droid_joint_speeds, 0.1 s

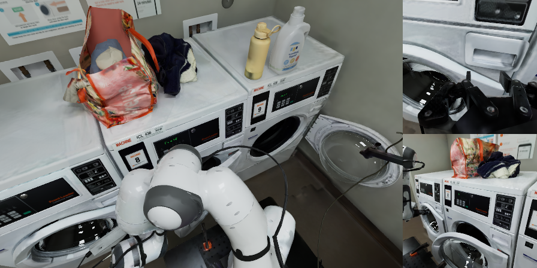R joints 28 40 33 -133 -130 103 -28, 412 437 -297, 93 16 -34, 18 -98 5, 56. Camera -5 204 642, 56 -29 -78, -46 -89 0

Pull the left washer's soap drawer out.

[0.15, 0.28, -0.19, 0.37, -0.19, -0.18, 0.07, 0.36]
